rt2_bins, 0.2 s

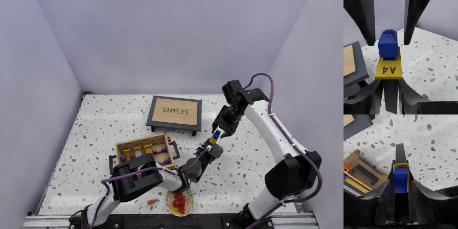R 319 -198 209, 24 7 -97, -53 -83 -19, 36. L 306 -177 147, 83 -55 12, -52 -83 -22, 20. Camera -110 21 871, 62 -2 -78, -2 -100 2

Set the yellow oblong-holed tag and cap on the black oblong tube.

0 128 128 129 129 127 128 151 128 128 128 128 128 128 255
